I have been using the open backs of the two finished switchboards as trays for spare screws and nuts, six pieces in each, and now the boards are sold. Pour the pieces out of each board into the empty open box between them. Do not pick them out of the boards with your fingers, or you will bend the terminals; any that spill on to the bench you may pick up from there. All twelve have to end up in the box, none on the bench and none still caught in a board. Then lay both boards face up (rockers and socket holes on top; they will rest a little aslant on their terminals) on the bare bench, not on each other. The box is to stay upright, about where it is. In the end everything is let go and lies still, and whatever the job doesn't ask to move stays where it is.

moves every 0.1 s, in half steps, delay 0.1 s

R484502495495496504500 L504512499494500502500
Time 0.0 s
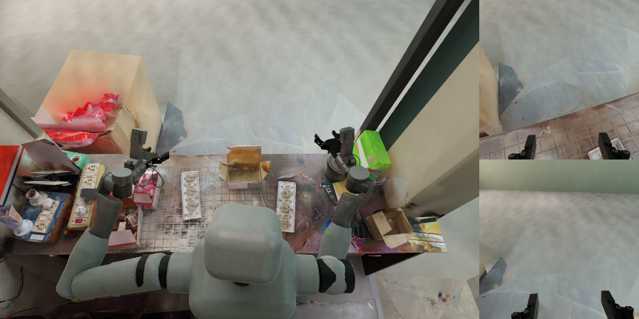C560 R586746425475527593597501525070e578768297 L417744401521556580597500474070e377731277

R467504490489492506500 L509522498488498504500
R451502485485484507500 L514534495481496508500e475434530
R444500483484480505500 L518540491476496508500e468402537
R444500480483474501500 L516548485471494512500
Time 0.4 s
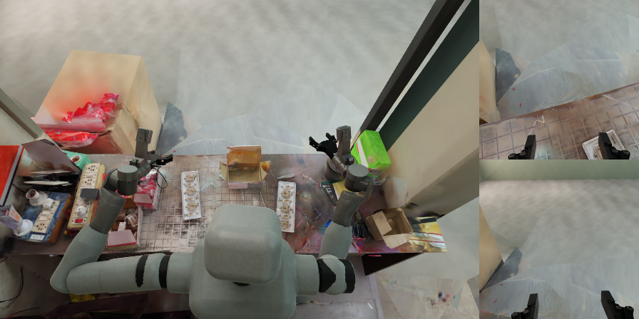C560 R578748422467534588594508532070e580767298 L420750400519565573597499476070e375726281

R442500477483468498500 L518552481470492511500
R453502478486468495500 L527548476473492508469
R456504479488468494500 L536546475475490504469e515524552
R461506479491468492500 L534546466480486503481e509504541
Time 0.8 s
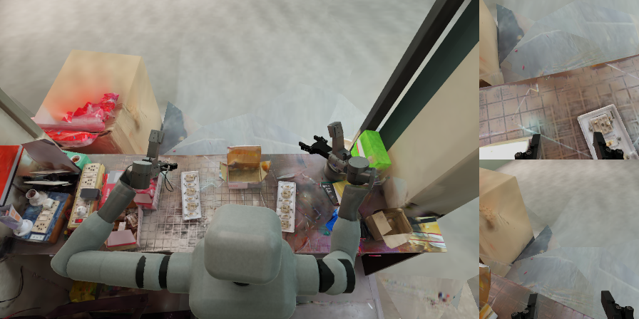C560 R566748417448544574585512552070e589762301 L424762394509581558599501484051e375723291

R465504481493468491500 L528544461482482504500
R480502490495480494500 L524530469488490501500
R483500491497480492500e547462509 L524526466490490500500
R473504485497472492500e556452510 L523532454490482500500e499486511
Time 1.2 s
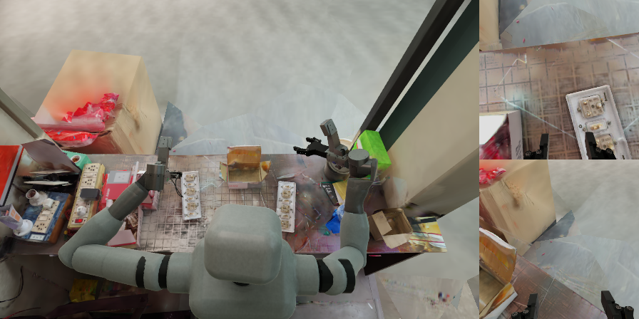C560 R559749413437549560573512567070e598756304 L428770387502587549600501495040e376724297

R490506490497480492500 L525528460492488499500e495478509
R486504488497478492500 L515524458496486501500
R478502484498472491500 L515528448497478500500
R485500491499480493500e535454513 L517526454494486499500
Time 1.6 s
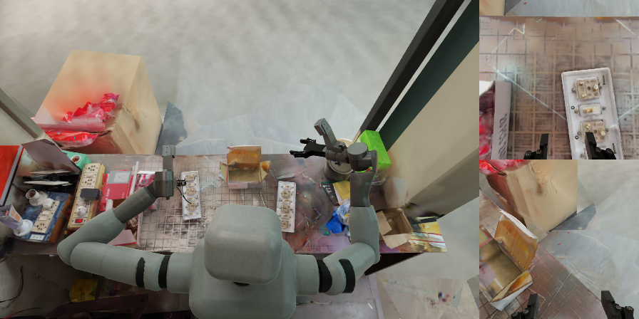C560 R555750410430554546560510579070e605749307 L432776378497590544600500508040e376721298

R485502491499478493500e537448515 L509522460498488501500
R483508485499470488500 L509524460501484502500
R488502491499480493500 L508518468500492500500
R488498494502480493500 L501504492
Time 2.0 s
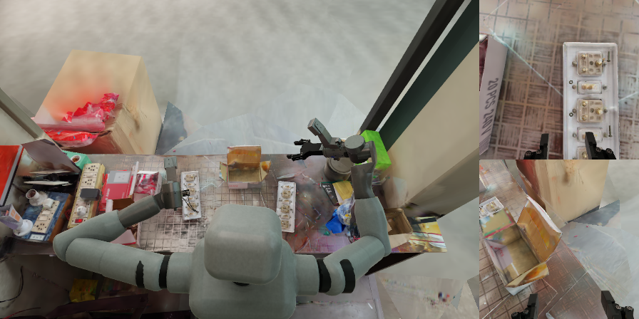C560 R550751407425557533546508588070e610741310 L435781370493590542598499518040e375716300

R481502485501468492500e514454527 L496498501
R478502484503464490500e520434532
R487502487504468489500
R492498493502482493500
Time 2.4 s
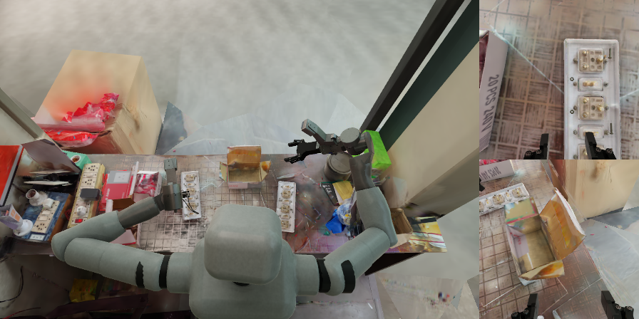C560 R546751403422561516524504597070e613732316 L435782369492590543598500519040e375715299

R494498495501484494500
R491500492502480496500e512444519
R495502494502482493500 Le501488507
R499500498504488495500 Le500486510
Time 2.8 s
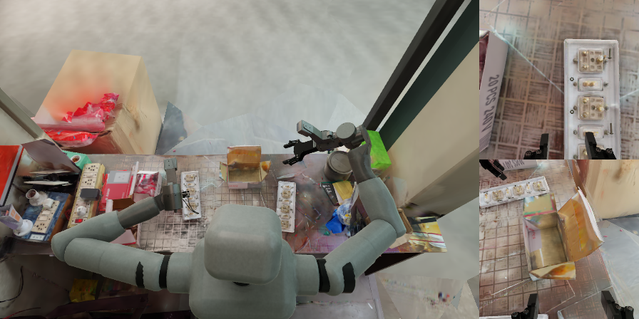C560 R543752401423563506510503599070e614722320 L435782369492590543598500519040e375715299

R495498496504486495500
R491500492502482496500e500446520
R495500494502484496500
R503500500504492495500
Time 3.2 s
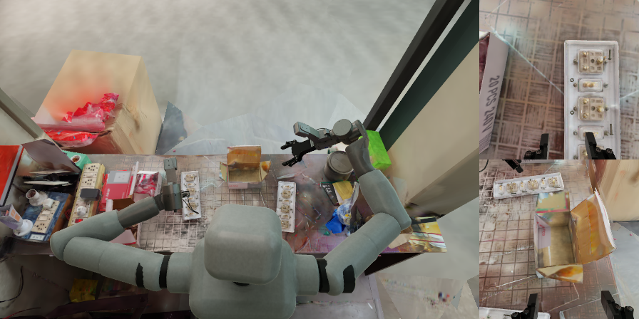C560 R541752399424565498498501600070e615714323 L435781369492590543598500519040e374713300

hold
hold
hold
hold
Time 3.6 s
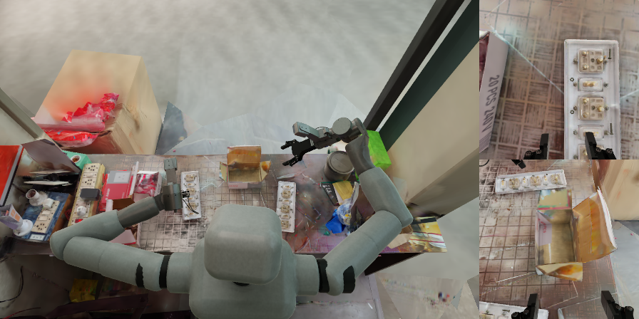C560 R541752399425566497496500600070e614712324 L435781369492590543598500519040e374713300

L499502506504500502471
L499504511507502502471
L502506509507502502482
L499508508507502502500
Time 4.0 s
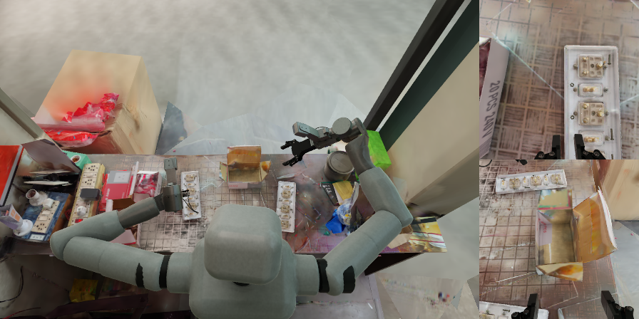C560 R541752399425566497496500600070e614712324 L434781371491588546598500518014e374713300

L499510508508504501500
L499510506506502501500
L498510504504500502500
L497510510507502502500
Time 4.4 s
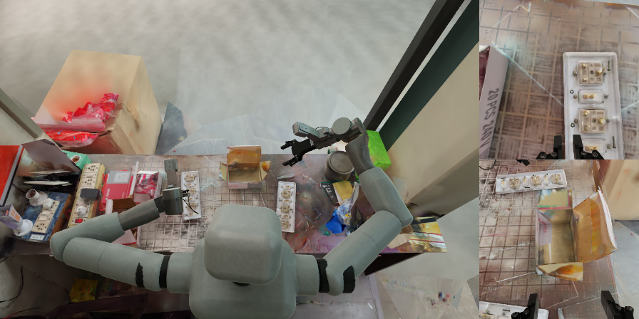C560 R541752399425566497496500600070e614712324 L434783373491585551599500517012e374713299

L499512506506502501500
L498514504506500501500
L495514506506502501500e500494503
L498514504e500492503
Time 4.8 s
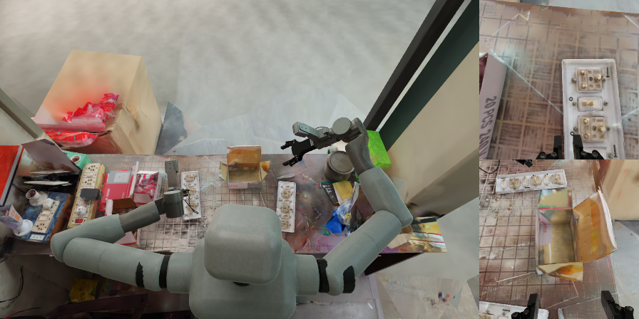C560 R541752399425566497496500600070e614712324 L434784375492583556599500515012e374714299

L494510505502500503500
L496512505
L498514501503500500500
L500514500
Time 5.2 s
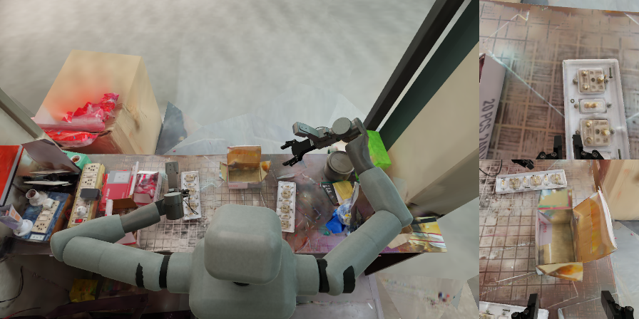C560 R541752399425566497496500600070e614712324 L434786376491581558599500515012e374714299

L501518494
L501514494
L502514496
L502516499
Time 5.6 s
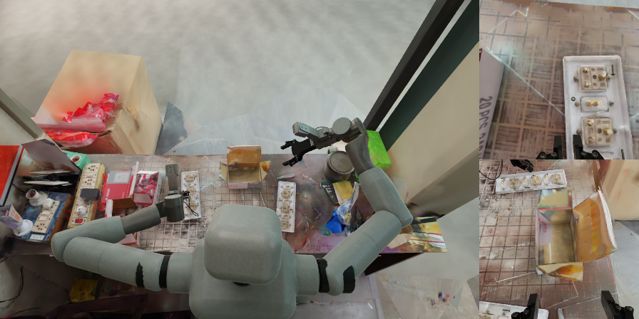C560 R541752399425566497496500600070e614712324 L434789375491581558599500515012e374714299

L500514497
L500512497
L500514497
L502516499
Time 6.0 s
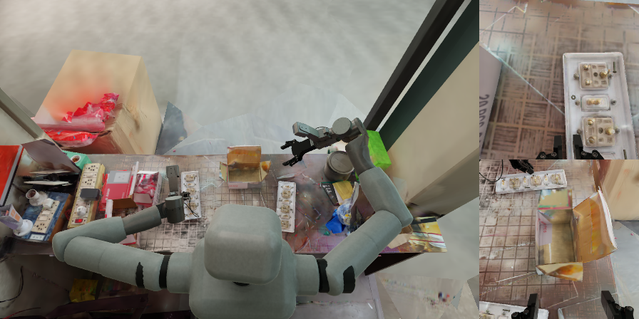C560 R541752399425566497496500600070e614712324 L434791375491581558599500515012e375715299

L500516500
L500514500
L499516498
L500518497
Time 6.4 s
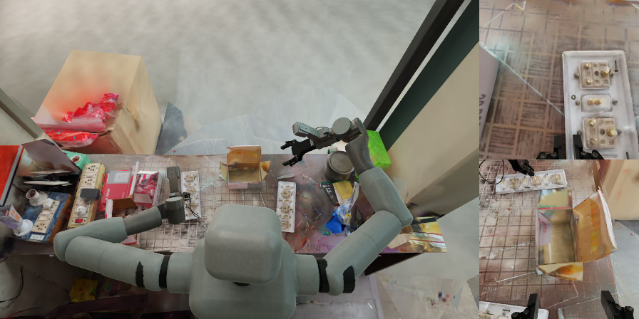C560 R541752399425566497496500600070e614712324 L434793375491580559599500515012e375716300

L500500500500500500500
L500500500
hold
hold
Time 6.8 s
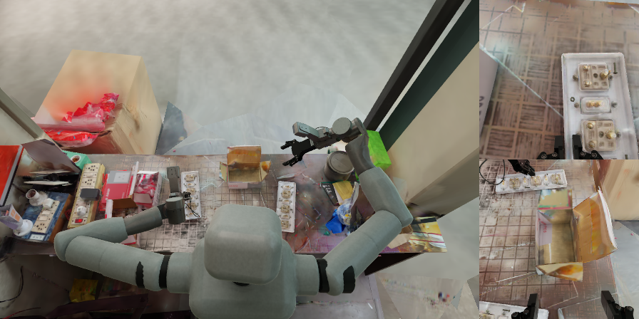C560 R541752399425566497496500600070e614712324 L434793376491580560599499515010e375716300

hold
L498504501500500500489
L500508503500500500489
L500506503
